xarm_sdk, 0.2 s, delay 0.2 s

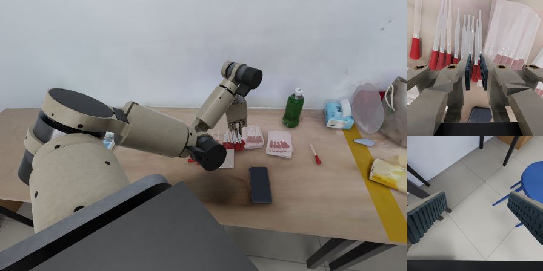R 553 -425 -36, 67 0 -74, -2 -100 -1, 76. L 559 468 56, 8 -3 -100, 88 -47 8, 11. Base. Head 52 52. Camera 148 45 684, 34 60 -72, 78 -61 -15
right.set_servo_cartesian([553.2, -425.0, -35.7, -179.1, -42.4, -1.7])
right.set_gripper_position(850)
left.set_servo_cartesian([558.7, 467.6, 55.8, 175.1, -0.7, 62.0])
left.set_gripper_position(124)
base.move(0.0, 0.0, 0.0)
head.move(51.9, 51.9)

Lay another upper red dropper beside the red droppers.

right.set_servo_cartesian([553.3, -425.0, -35.6, -179.1, -42.4, -1.7])
left.set_servo_cartesian([564.7, 455.7, 56.0, 174.8, -0.2, 62.9])
left.set_gripper_position(136)
